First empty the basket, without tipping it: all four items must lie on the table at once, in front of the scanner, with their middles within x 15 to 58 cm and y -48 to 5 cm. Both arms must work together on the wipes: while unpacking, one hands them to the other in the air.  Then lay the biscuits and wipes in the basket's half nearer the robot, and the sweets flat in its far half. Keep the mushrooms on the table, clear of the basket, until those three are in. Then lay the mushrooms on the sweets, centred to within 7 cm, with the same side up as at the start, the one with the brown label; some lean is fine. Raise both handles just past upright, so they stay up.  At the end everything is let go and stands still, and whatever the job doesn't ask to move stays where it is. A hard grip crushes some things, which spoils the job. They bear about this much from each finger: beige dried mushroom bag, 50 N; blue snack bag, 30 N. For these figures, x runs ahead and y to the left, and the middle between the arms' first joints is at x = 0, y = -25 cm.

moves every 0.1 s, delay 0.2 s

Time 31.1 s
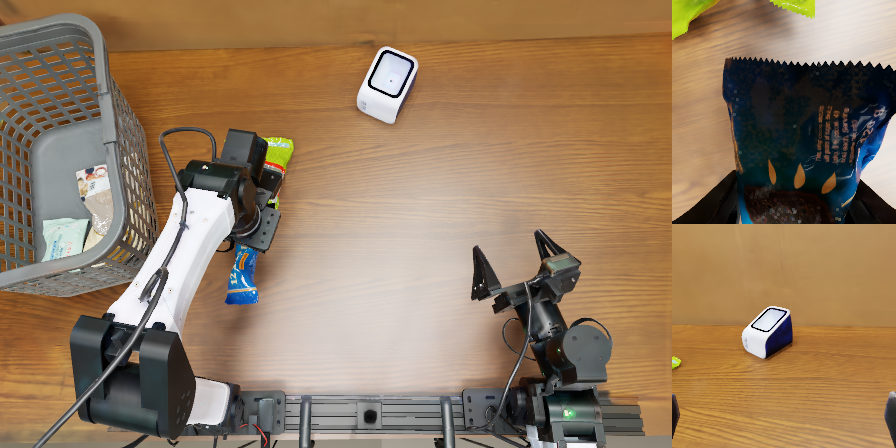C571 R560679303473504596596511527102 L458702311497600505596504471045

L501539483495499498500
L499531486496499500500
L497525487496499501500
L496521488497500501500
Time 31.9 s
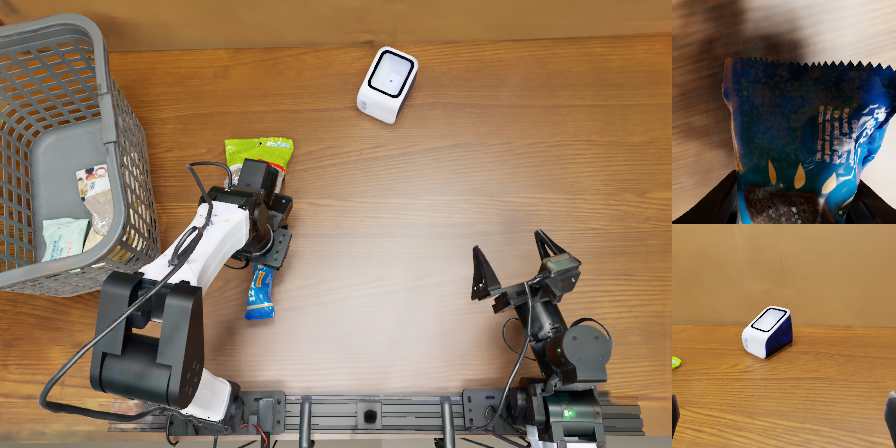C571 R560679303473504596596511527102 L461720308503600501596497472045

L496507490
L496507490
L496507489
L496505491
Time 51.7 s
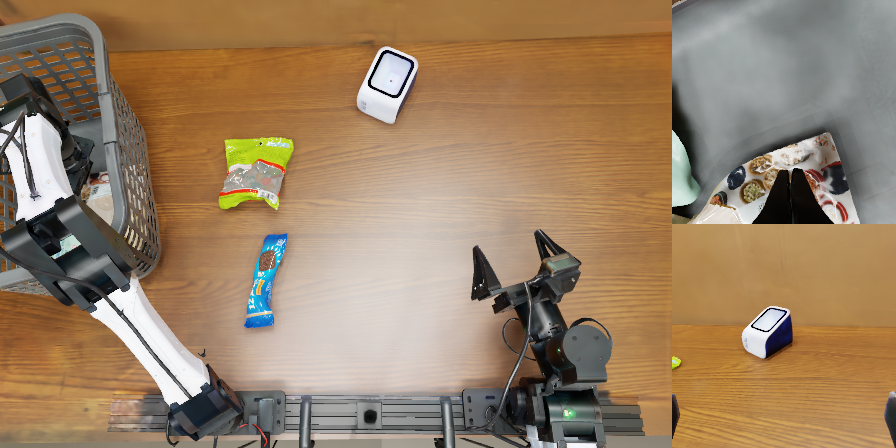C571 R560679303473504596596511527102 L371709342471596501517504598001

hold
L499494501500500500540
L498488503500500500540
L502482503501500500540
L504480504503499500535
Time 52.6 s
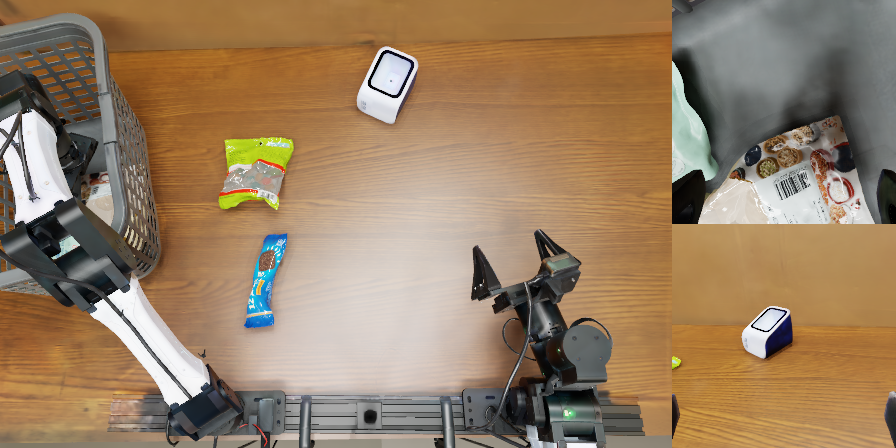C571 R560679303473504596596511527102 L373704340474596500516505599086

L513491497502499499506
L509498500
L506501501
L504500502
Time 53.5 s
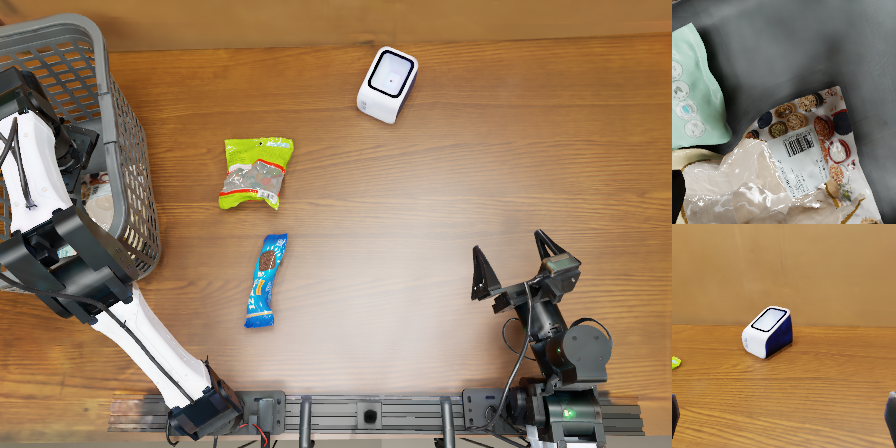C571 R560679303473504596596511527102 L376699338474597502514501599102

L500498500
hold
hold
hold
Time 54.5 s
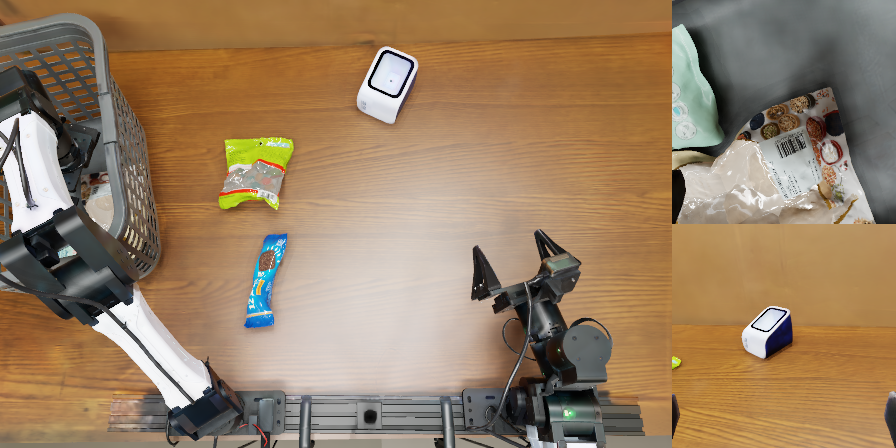C571 R560679303473504596596511527102 L376700340473596506515498599102

L492534498497500504500
L492535495496500503500
L493531494495500502500
L493528493494500501500
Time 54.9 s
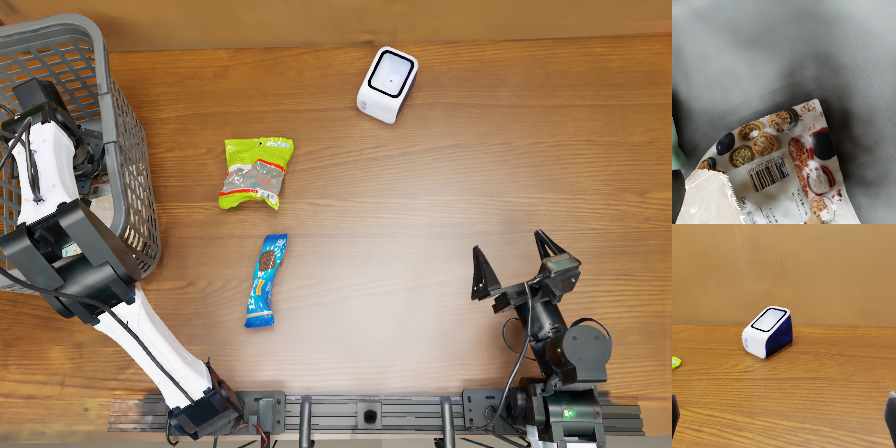C571 R560679303473504596596511527102 L376708342469595509515496599102

L493527493494500501500
L493529492493500500500
L494530491493500500500
L495530491493500499500
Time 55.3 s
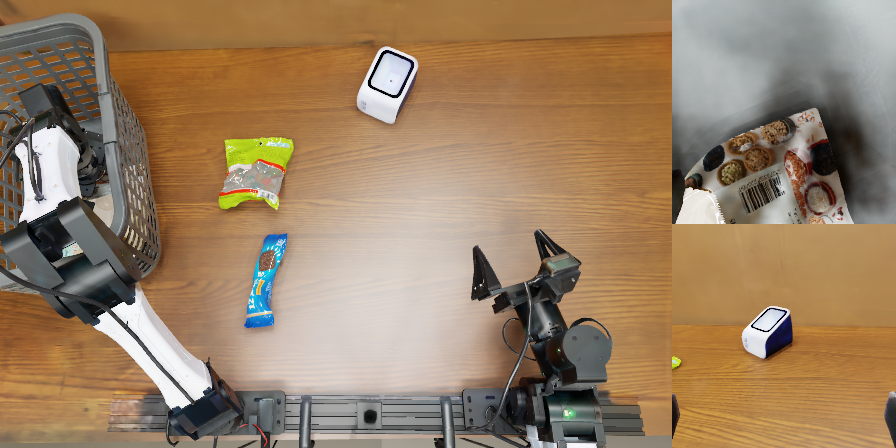C571 R560679303473504596596511527102 L375711343467594511515494599102

L496531491492501499500
L497531491492501499500
L497530491493501499500
L497529490493500498500
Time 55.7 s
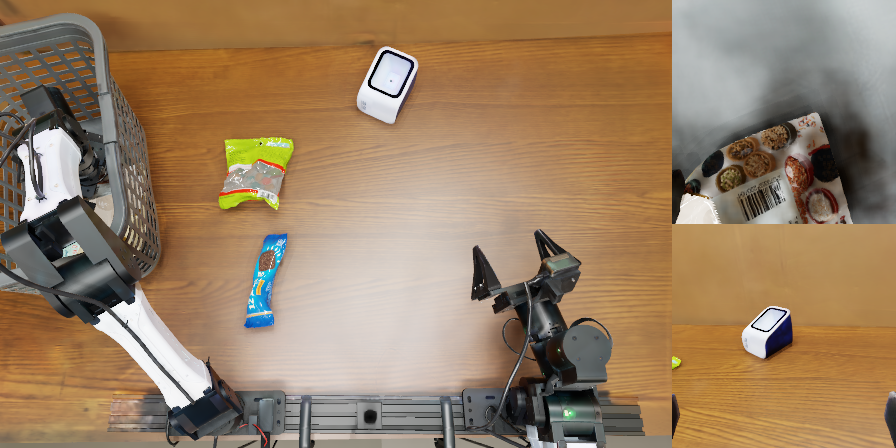C571 R560679303473504596596511527102 L374712343466594511515494599102

L497527490493500498500
L498526491493500498500
L498526491493500498500
L498526491493500498500
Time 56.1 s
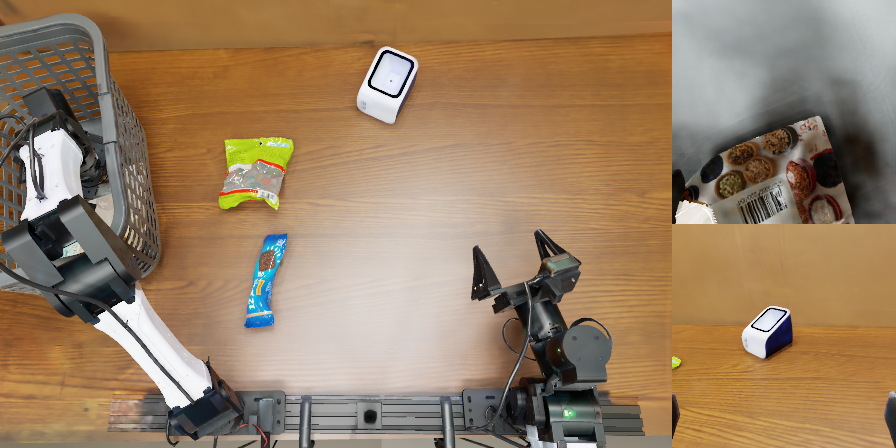C571 R560679303473504596596511527102 L374713343466593510515495599102

L500524493494501497500
L501519495496500497500
L503511499498500497500
L504506500
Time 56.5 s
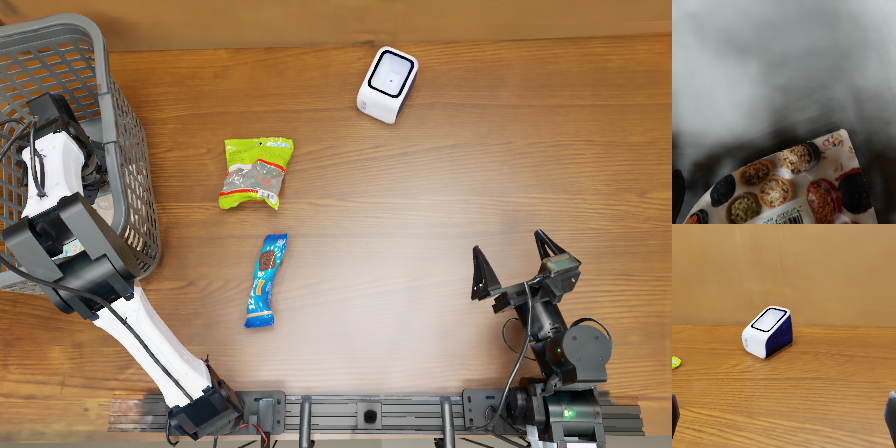C571 R560679303473504596596511527102 L372717341465593505515500599102

L504506501
L504506501
L504506501
L504506501
L504506500
L504506501
L504506501
L504506500
L504506500
L503506501
L504502499
L505500497
L506500495
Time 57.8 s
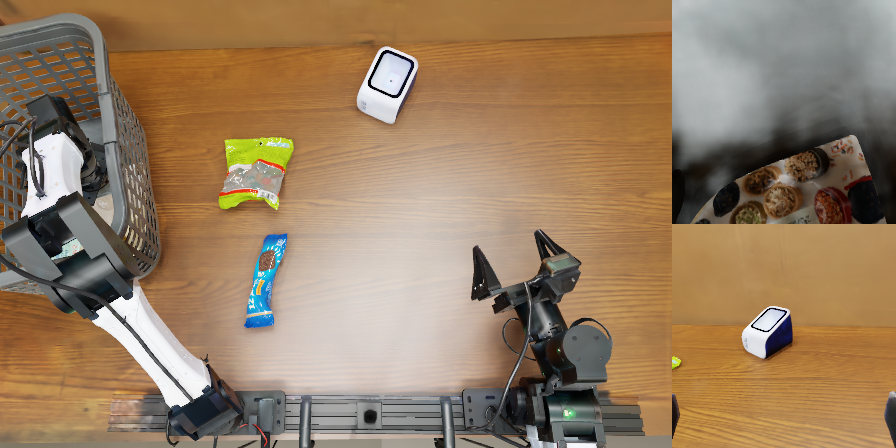C571 R560679303473504596596511527102 L372718341465594505515501599102

L507501493
L507501492
L508501492
L508502492
L507501493
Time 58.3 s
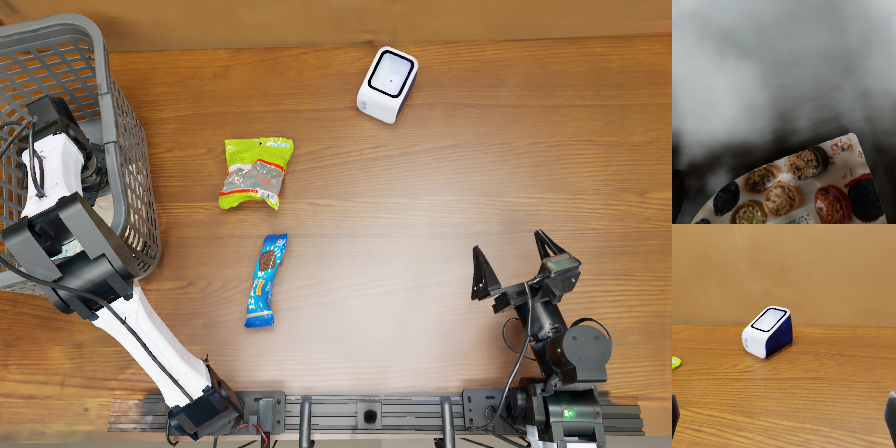C571 R560679303473504596596511527102 L372718340465593505515501599102

L507501493499500498495
L507501493500500498495
L507501493500500498491
L508502493499500497491
L508501494500500497491
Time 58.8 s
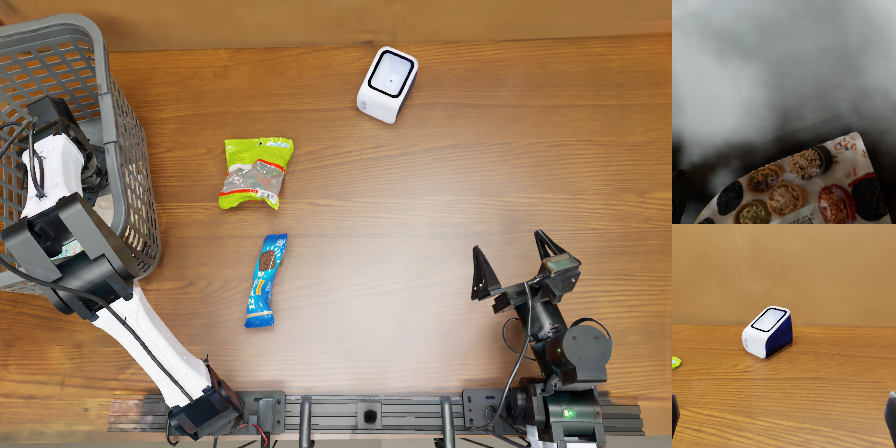C571 R560679303473504596596511527102 L372718340464593505515501599096

L506501497500500497491
L506501498500501497491
L506501499501501497491
L506501499501501497491
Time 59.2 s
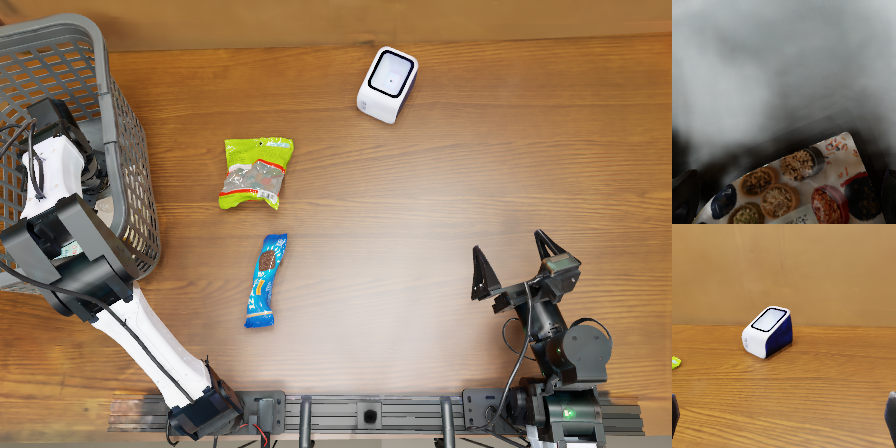C571 R560679303473504596596511527102 L372718339464593505515501599085

L507501498500500497491
L507501498500500497491
L507501498500500497491
L507502498500500497491
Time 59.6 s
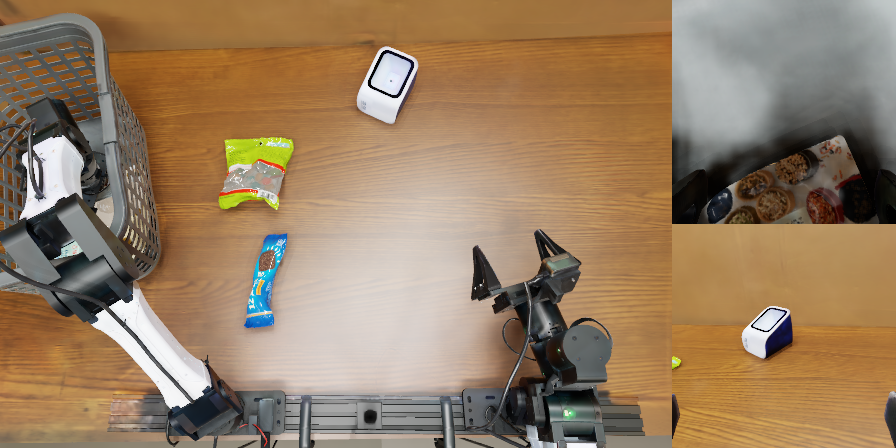C571 R560679303473504596596511527102 L372718339464593505516501599079

L507502498500500497491
L508502498500500497495
L508502498500500497495
L508502498500500497495
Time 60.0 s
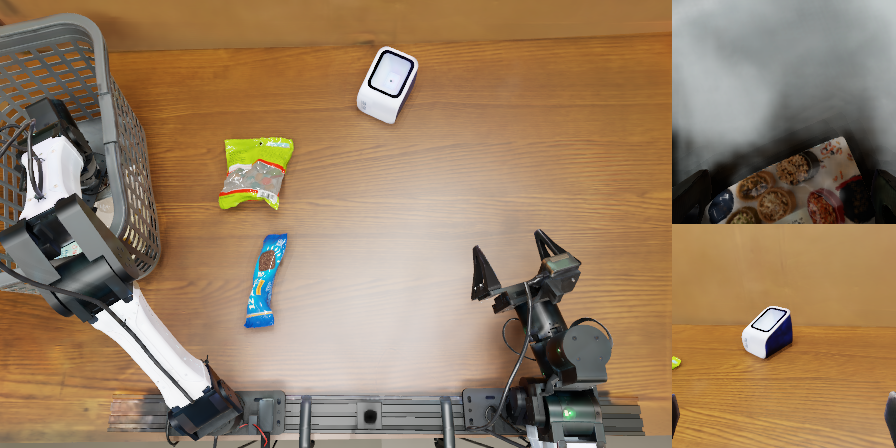C571 R560679303473504596596511527102 L372718339464593505516501599076

L508502498500500497506
L508502498500500497500
L508502498500500497500
L508502498500500497500
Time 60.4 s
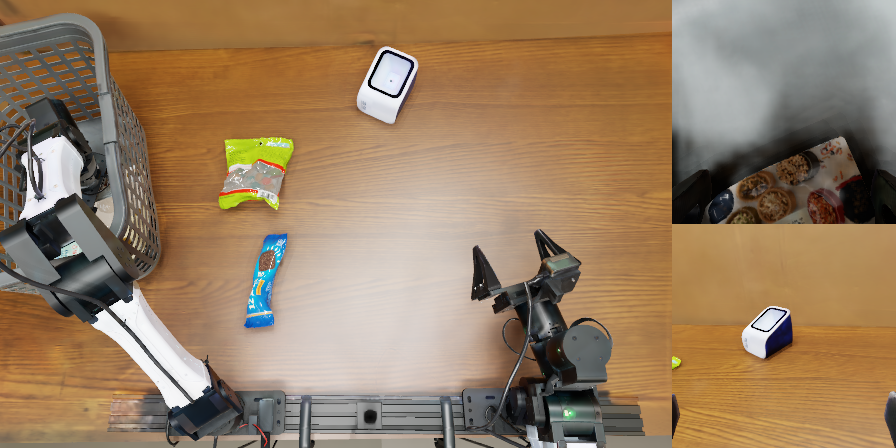C571 R560679303473504596596511527102 L372718339464593505516501599076

L508502498500500497500
L508502498500500497500
L508502498500500497500
L508502498500500497500
L508502498500500497500
L508502498500500497500
L508502498500500497500
L508502498500500497500
L506502499500500497514
L504502499500500497508
L505500500500500494513
L504496501499500492508
L503496503500500493505
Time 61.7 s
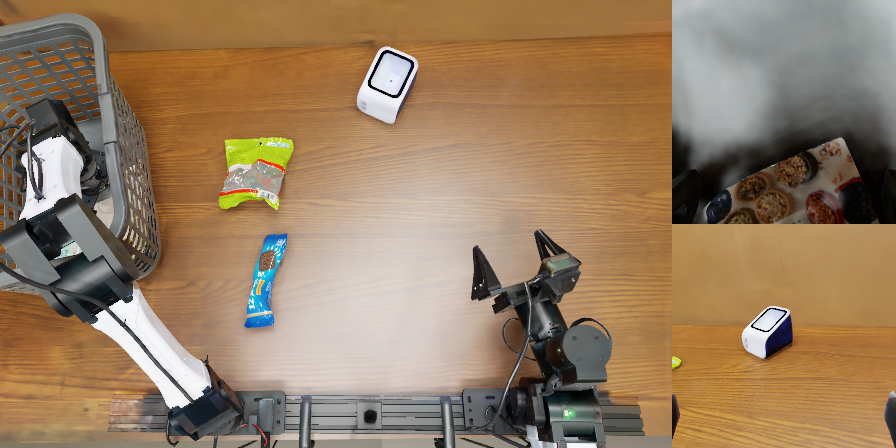C571 R560679303473504596596511527102 L372718339465594505515501599088

L499497507502500497500
L498497507
L498497507
L497498507
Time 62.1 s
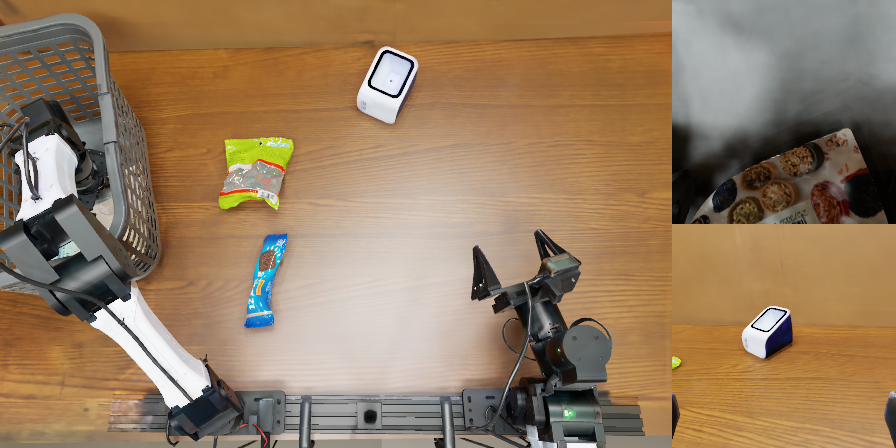C571 R560679303473504596596511527102 L374718338471596503515502599094

L497499507
L497500506
L498501504
L498501504
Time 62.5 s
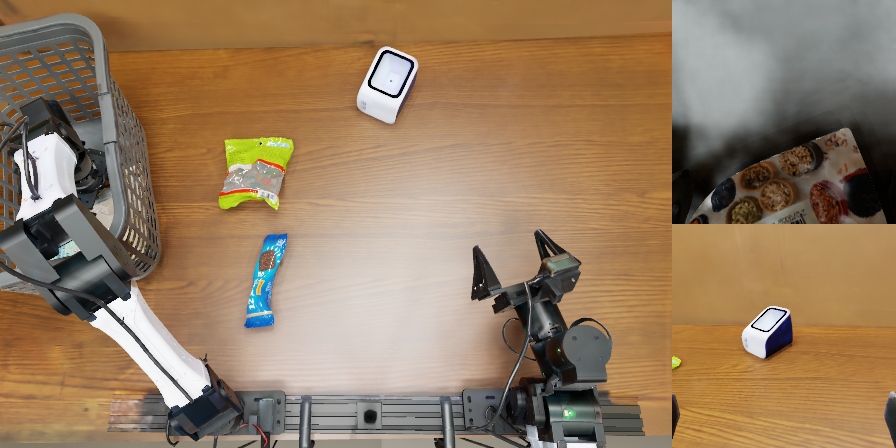C571 R560679303473504596596511527102 L374718338472596502515502599094

L498500504
L498501504
L498501504
L498501504
L498501504
L498500503
L498500502
L499500502
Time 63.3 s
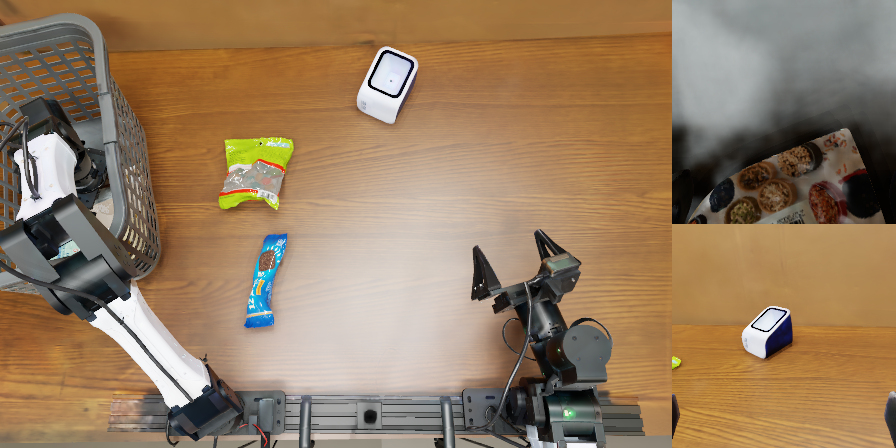C571 R560679303473504596596511527102 L374718338472596503515501599094

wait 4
L499500500500501501495
L499500500500501501495
L500500500500500500492
L500500499500500500494
hold
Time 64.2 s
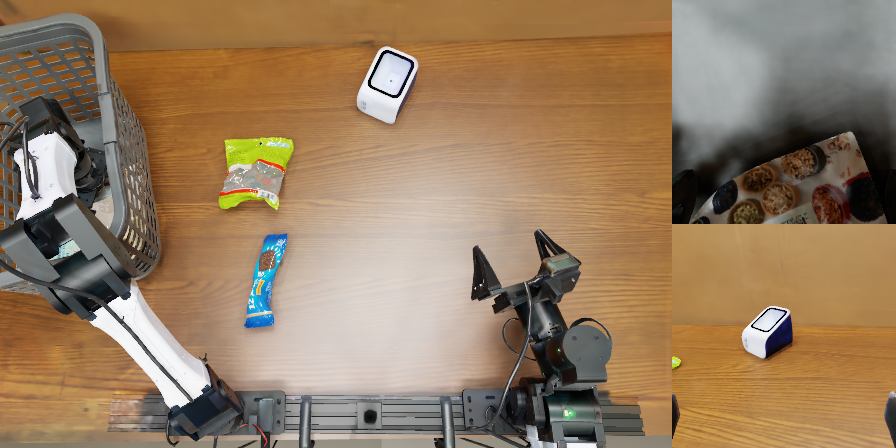C571 R560679303473504596596511527102 L373718339472596504515501599089

hold
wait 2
L501500499500500500495
L501500499500500500495
L502501498500500499491
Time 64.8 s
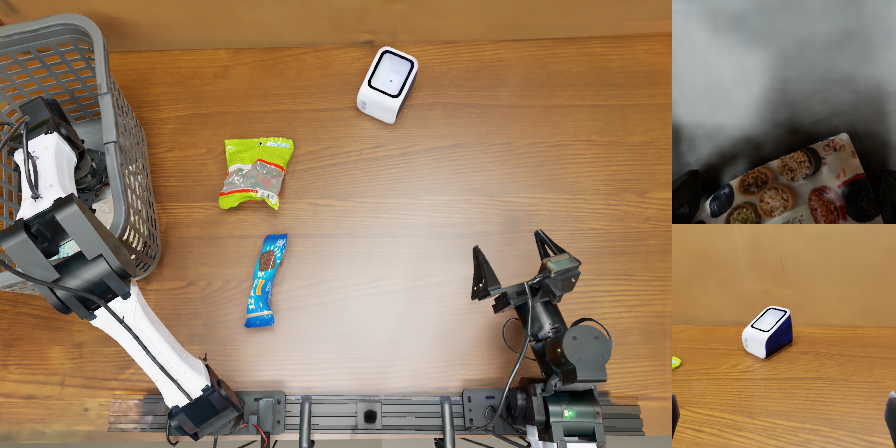C571 R560679303473504596596511527102 L373718339471596504516501599084

L502500498500500499491
L502500498500499499491
L502501498500500499491
L502501499500500499491
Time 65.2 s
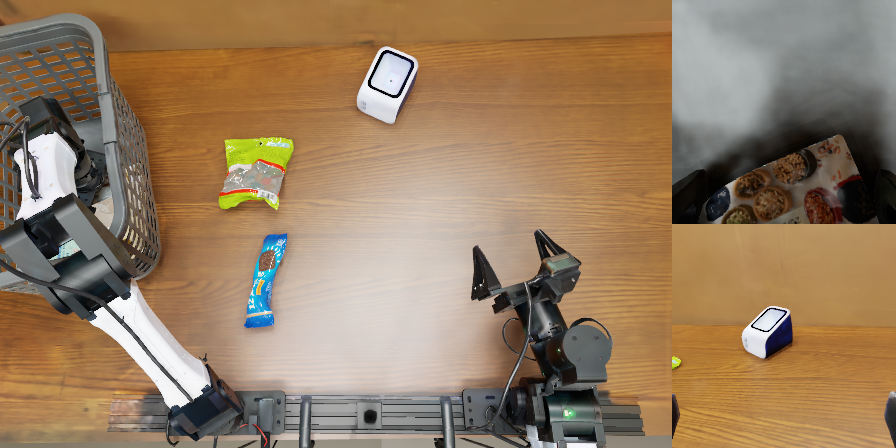C571 R560679303473504596596511527102 L373718339471596504516501599079

L502501498500500499491
L502501498500500499506
L502501498
L502501498
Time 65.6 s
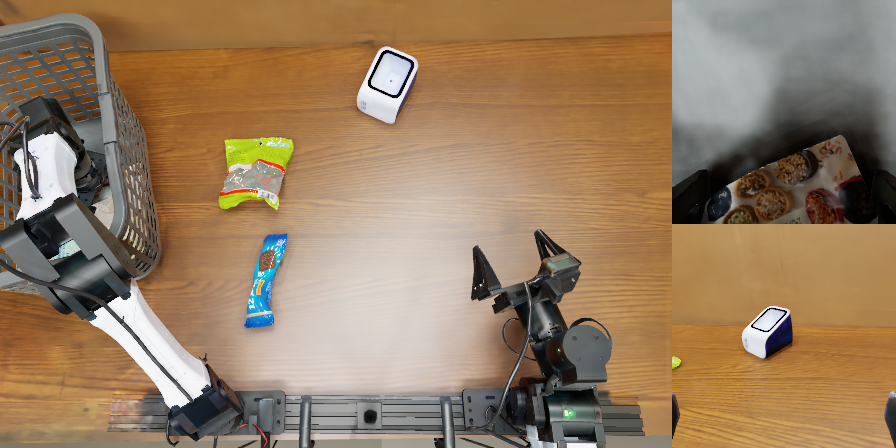C571 R560679303473504596596511527102 L373718339471596504516501599077

L502501498
L502501498
L502501498
L502501498
L502501498
L502501498
L502501498
L502500498
L502501498
L502501498
L502501498
L503501498
L501499500500500499504
L499498502
L497496504
L496493505
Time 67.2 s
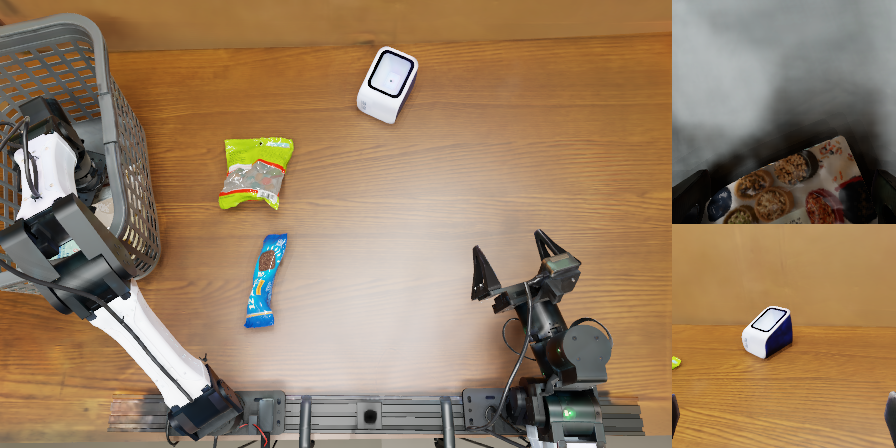C571 R560679303473504596596511527102 L373718339471596504516501599077

L496491506
L496488506
L496488506
L495488505
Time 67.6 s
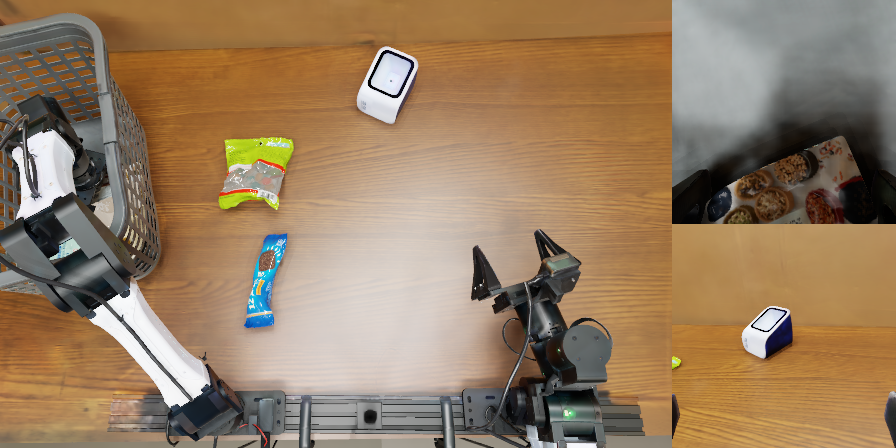C571 R560679303473504596596511527102 L373718339473596503516502599076

L495488505
L495488505
L495489505
L495489505
L496489504
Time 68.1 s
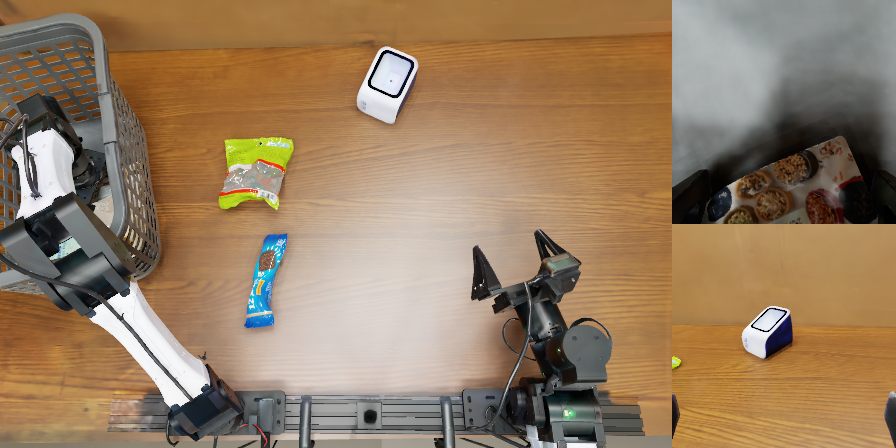C571 R560679303473504596596511527102 L373718340473596502516502599076

L496489504
L496489503
L496490503
L497493500
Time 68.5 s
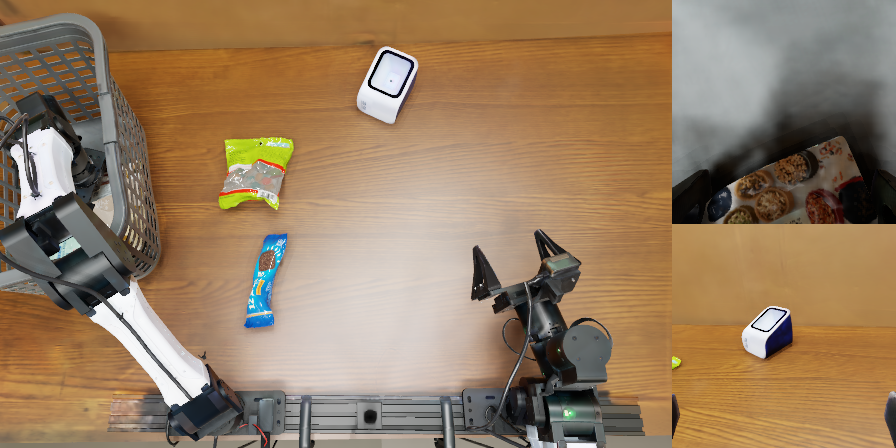C571 R560679303473504596596511527102 L373717340474596503516501599076

L497494500
L498495499
L498495499
L498495499
L498495499
L498495499
L498496499
L498496499
L498496499
L499496500
L499496500
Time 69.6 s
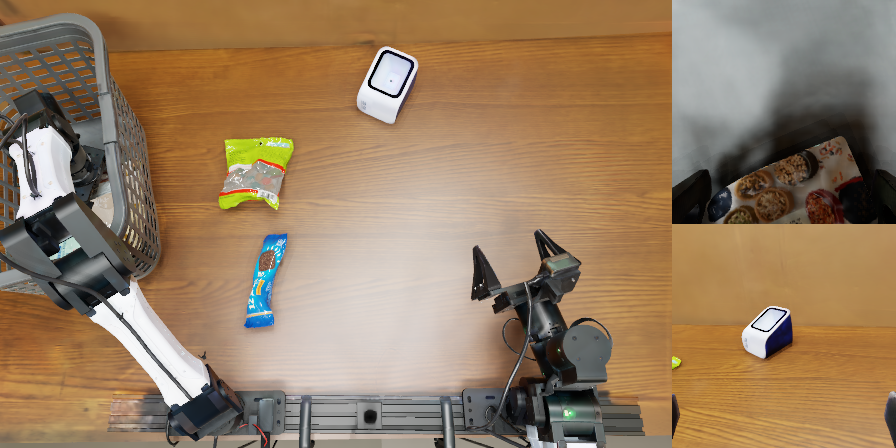C571 R560679303473504596596511527102 L373717341474596504516501599076

L499497500
L499497500
hold
hold
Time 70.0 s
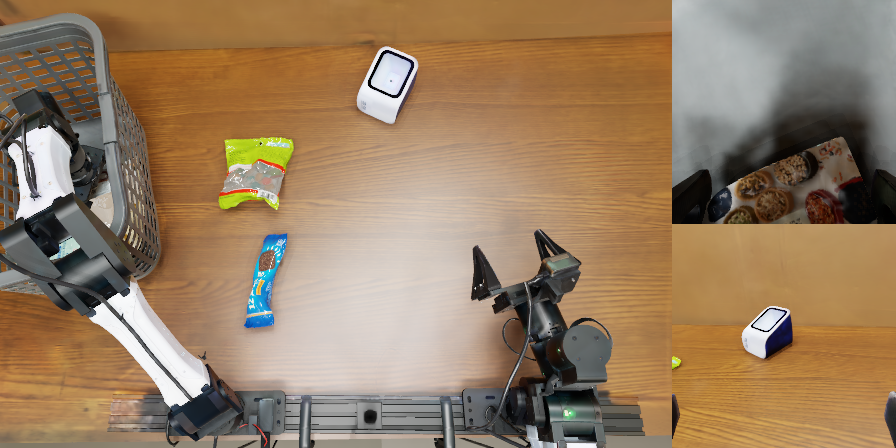C571 R560679303473504596596511527102 L372716341473596504516500599076

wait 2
L500498500
L500494501
L500491501
L498488503
L497487504
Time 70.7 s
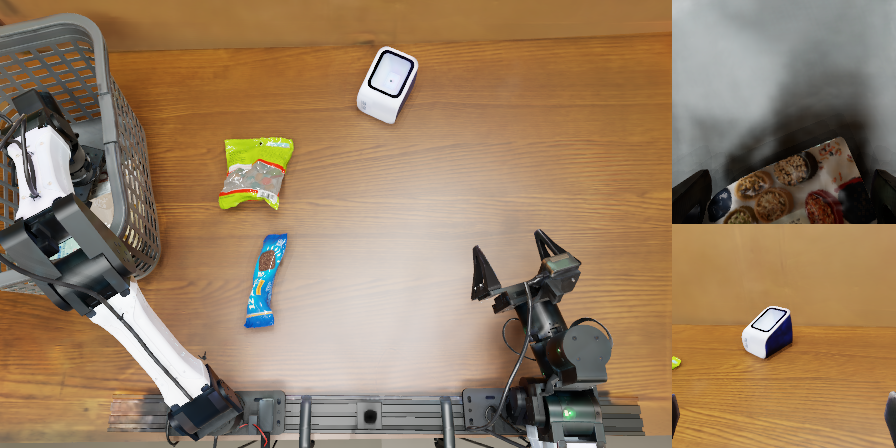C571 R560679303473504596596511527102 L373715340473596503516501599076

L497486505
L498487504
L498488504
L498492503
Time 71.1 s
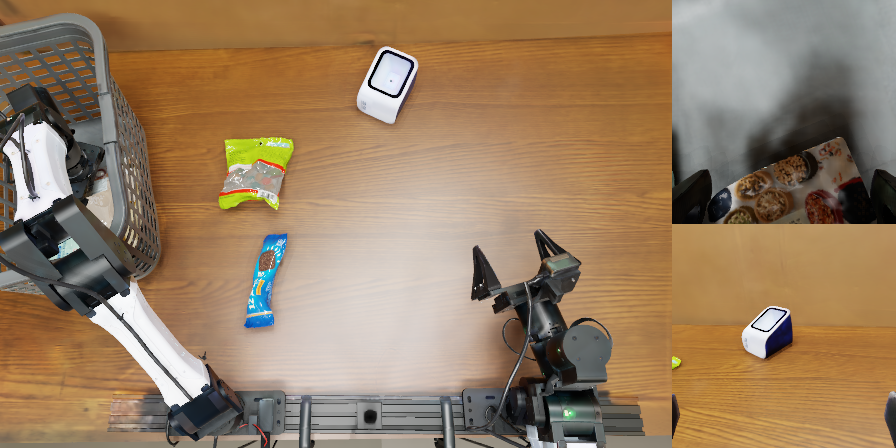C571 R560679303473504596596511527102 L372712341473596503516501599076

L498494503
L499497502
L499498502
L499498502
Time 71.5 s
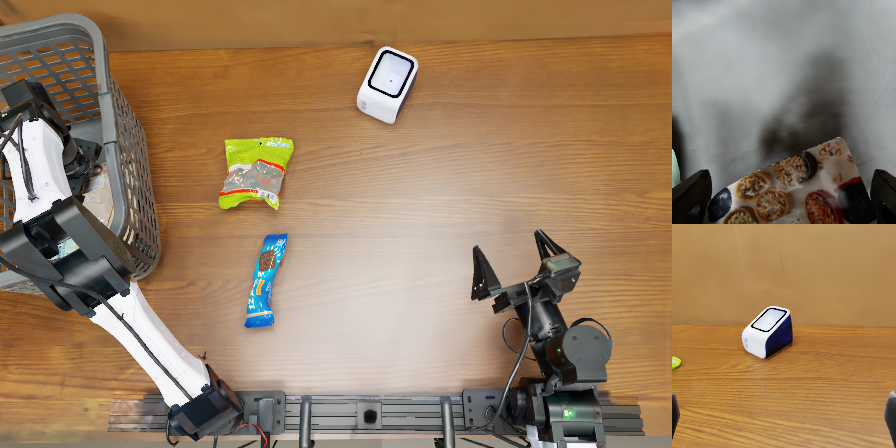C571 R560679303473504596596511527102 L372710341473596504516501599076

L499498502
hold
hold
L501503500
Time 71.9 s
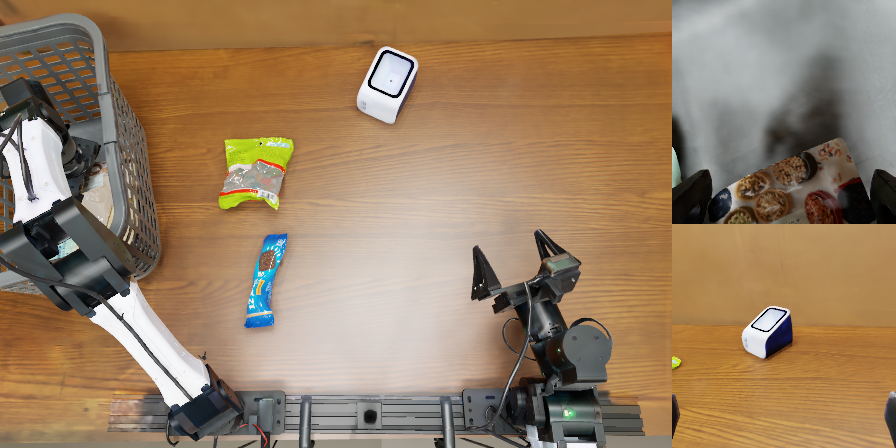C571 R560679303473504596596511527102 L372709342472596504516500599075

L501504500499500499504
L501504499
L500504500499500499504
L500500500500500500504
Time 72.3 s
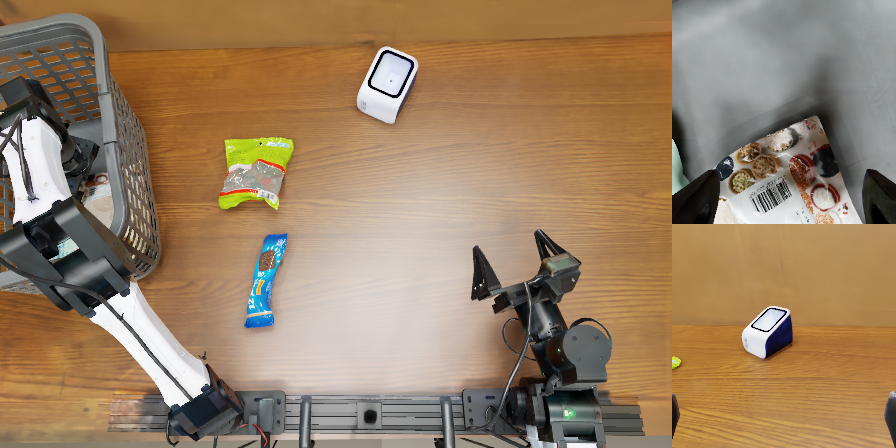C571 R560679303473504596596511527102 L372708342472596505516500599067

hold
L500501499500500500504
hold
L500501499500500500504
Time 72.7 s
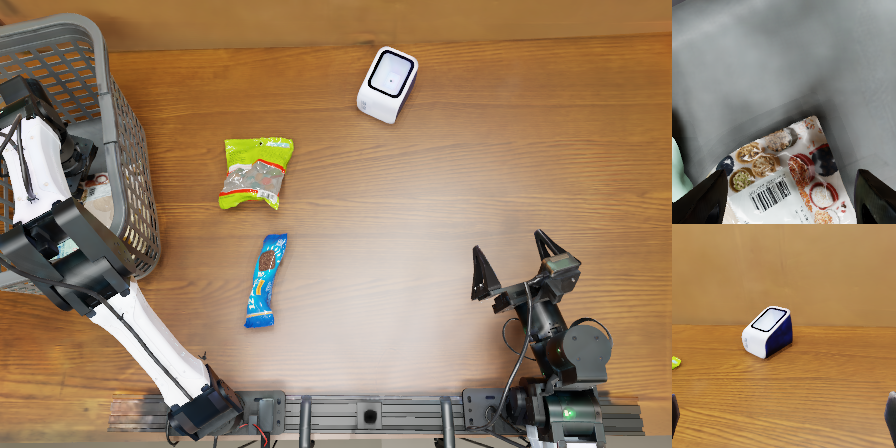C571 R560679303473504596596511527102 L372708342472596505516500599059

L500501499500500500504
L501501500
L501501500500500500504
hold
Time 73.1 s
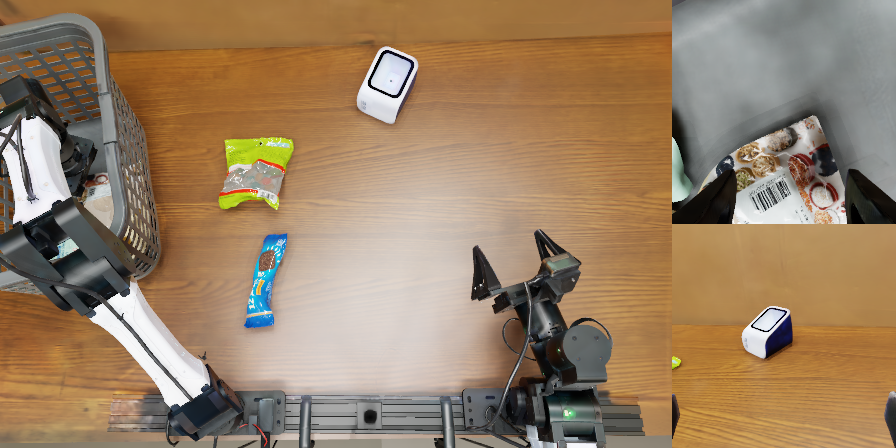C571 R560679303473504596596511527102 L372708342472596505516500599051

L500501499499500500504
L501501499499500500504
L501501499
L501501499499500500504
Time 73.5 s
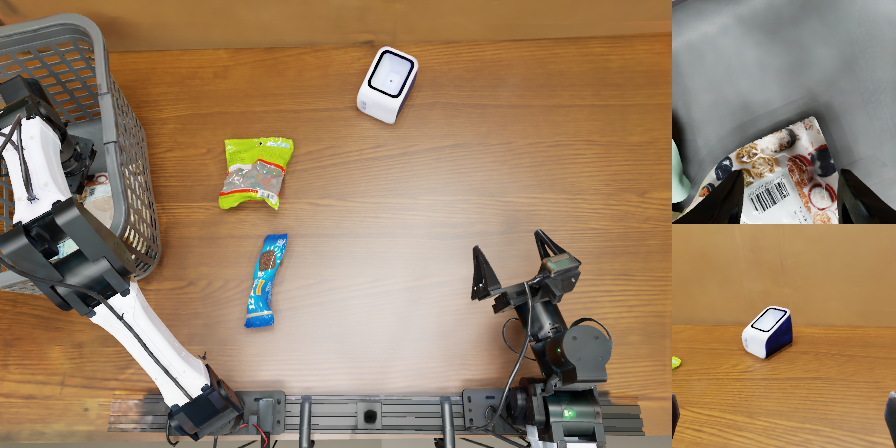C571 R560679303473504596596511527102 L371708342472596505516500599043

hold
L500501499499500500504
L501501499500500500504
hold
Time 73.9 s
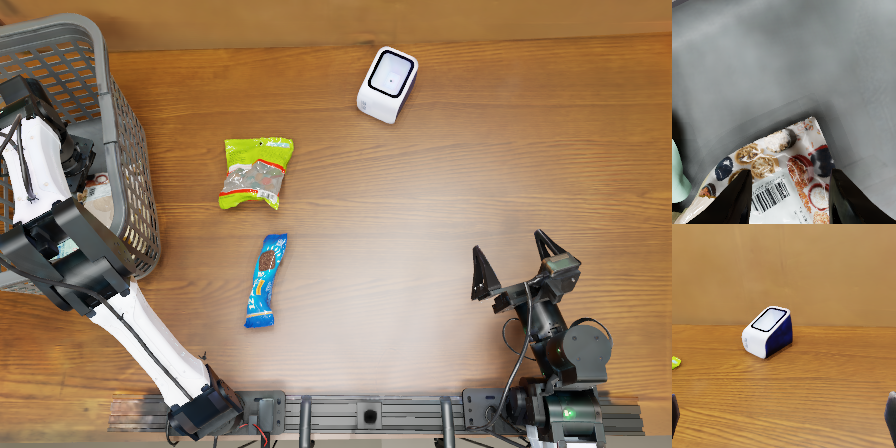C571 R560679303473504596596511527102 L371708342472596505516500599036

L501501499500500499504
hold
L501501499500500499504
L501501499500500499504
